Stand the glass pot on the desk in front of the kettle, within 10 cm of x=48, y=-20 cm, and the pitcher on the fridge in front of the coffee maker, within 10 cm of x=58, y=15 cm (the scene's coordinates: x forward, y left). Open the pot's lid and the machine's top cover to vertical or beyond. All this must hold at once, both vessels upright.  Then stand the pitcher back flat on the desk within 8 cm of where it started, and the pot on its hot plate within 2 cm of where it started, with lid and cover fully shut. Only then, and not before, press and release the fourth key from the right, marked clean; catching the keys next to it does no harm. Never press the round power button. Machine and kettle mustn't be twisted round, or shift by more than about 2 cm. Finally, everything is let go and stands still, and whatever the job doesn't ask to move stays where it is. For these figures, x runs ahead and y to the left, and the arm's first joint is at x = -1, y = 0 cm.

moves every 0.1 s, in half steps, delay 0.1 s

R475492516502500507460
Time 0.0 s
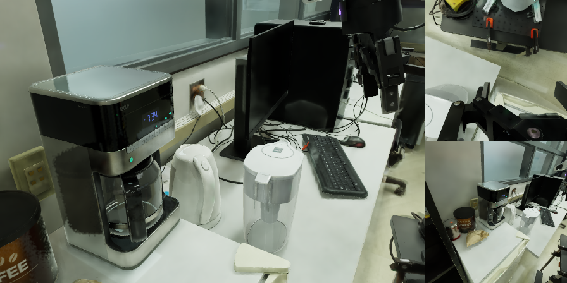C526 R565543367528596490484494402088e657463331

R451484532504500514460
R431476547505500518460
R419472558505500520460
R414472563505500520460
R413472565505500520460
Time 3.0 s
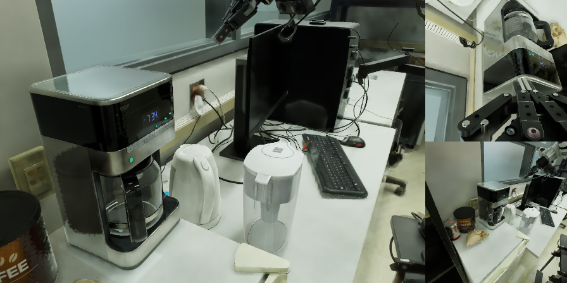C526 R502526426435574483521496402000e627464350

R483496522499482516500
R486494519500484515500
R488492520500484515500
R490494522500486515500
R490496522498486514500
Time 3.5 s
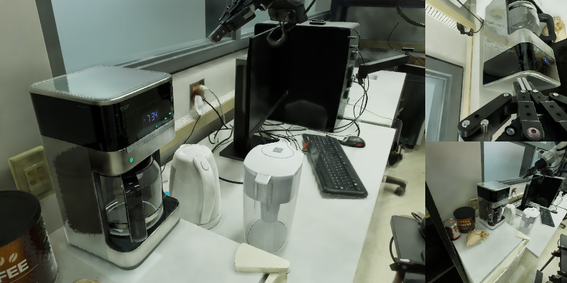C526 R500526430429567476530499405000e622466354

R490498522498486514500
R491498516499488512500
R492498512500492508500
R495496505501494504500
R494494500499494504500
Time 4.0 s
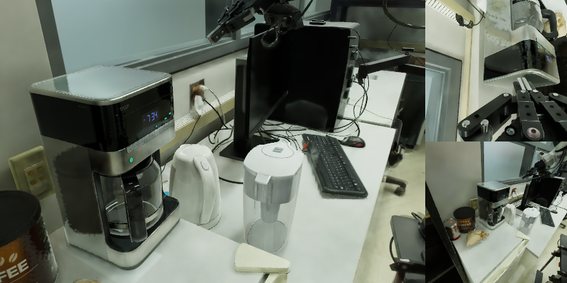C526 R499527433427563473534500406000e620467356

R496492499499494504500
R496494501
R497496503
hold
hold
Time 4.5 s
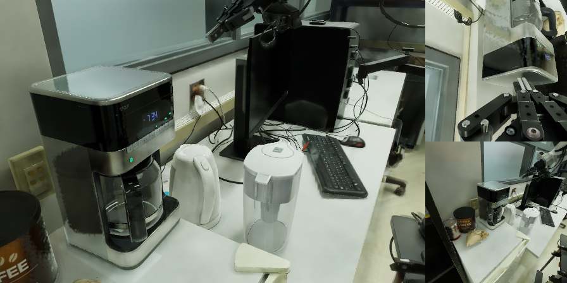C526 R499526433427562471536500407000e619467357

hold
hold
hold
hold
R480518490499500504500
R458538480497500510500
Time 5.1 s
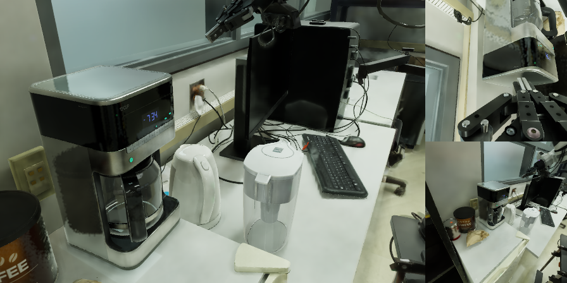C526 R498526433426561471537500407000e618468357

R460538480498500508500
R451554476498500508500
R443560475497502510500
R455546481500502508500
R450552479500502508500
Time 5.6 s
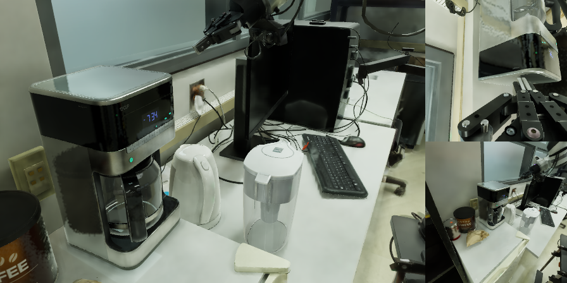C526 R490532429423555467539499408000e614470359

R446556478499502510500
R455542483500504508500
R450550479500504508500
R444554478500504508500
R446548476500504508500
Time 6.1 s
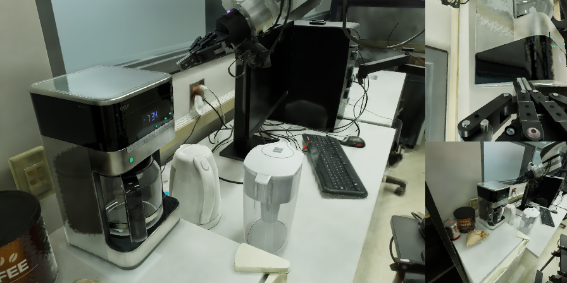C526 R482540425420548464540499409000e608473361

R452544478500504506500
R466530482
R474516482
R480506482
R483502481505504497500
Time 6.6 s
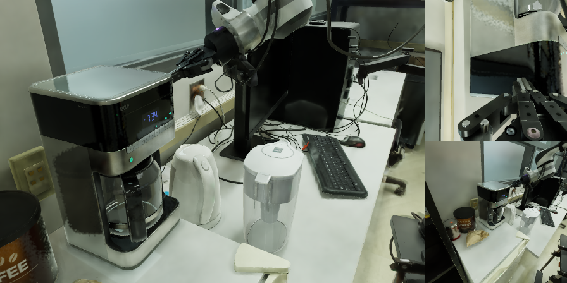C526 R475546421418544463541499409000e604476362

R487496482505504497500
R490488485503504497500
R494480490503504497500
R497472489
R498468487501504496500
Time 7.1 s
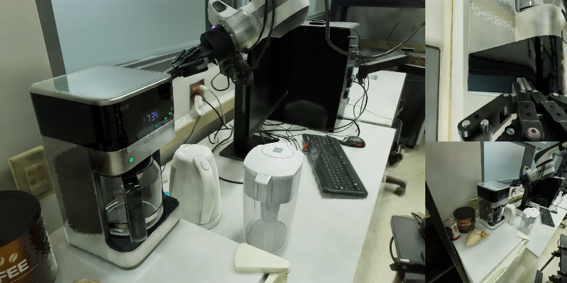C526 R473545420418544463541500409000e603475362

R500464485499504496500
R500452479500504494500
R498442472500504494500
R489434466499506496500
R480428459499506498500
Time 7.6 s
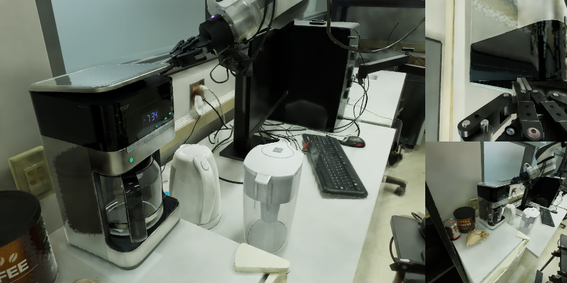C526 R472539420417544464540501408000e604475361

R468426451498508501500
R455424446497510503500
R438426453495514503500
R424426466495516505500
R413434484494520507500
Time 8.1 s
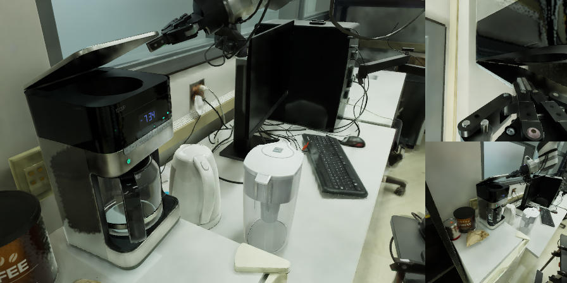C526 R467526419414541469535502406000e606473359

R407444505494522507500
R429468515495520503500
R427480531496522501500
R422486540497524503500
R432488533498522501500
